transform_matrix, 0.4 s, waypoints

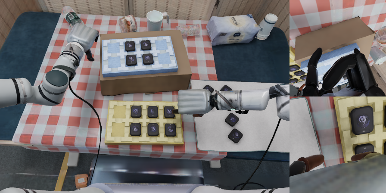R 325 -151 68, 0 0 -100, 18 98 0, 47, tips -5 88 130, -13 126 157, -17 76 90, -33 82 79, -47 83 64. L 555 203 141, 21 -41 -89, 96 -9 27, 74, tips 30 82 134, 44 144 144, 33 86 79, 49 84 69, 60 88 52. Camera 13 15 723, 50 -2 -87, 0 -100 2
right matrix: -0.983 0.184 -0.004 0.325 0.184 0.983 0.003 -0.151 0.005 0.002 -1.000 0.068; gripper: 0.047; thumb: -0.005 0.088 0.130; index: -0.013 0.126 0.157; middle: -0.017 0.076 0.090; ring: -0.033 0.082 0.079; little: -0.047 0.083 0.064
left matrix: 0.189 0.959 0.211 0.555 0.908 -0.089 -0.409 0.203 -0.373 0.269 -0.888 0.141; gripper: 0.074; thumb: 0.030 0.082 0.134; index: 0.044 0.144 0.144; middle: 0.033 0.086 0.079; ring: 0.049 0.084 0.069; little: 0.060 0.088 0.052

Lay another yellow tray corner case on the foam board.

right matrix: -1.000 0.011 -0.003 0.346 0.011 1.000 0.001 -0.093 0.003 0.001 -1.000 0.056; gripper: 0.054
left matrix: 0.190 0.959 0.211 0.556 0.908 -0.090 -0.409 0.203 -0.373 0.269 -0.888 0.141; index: 0.044 0.145 0.144
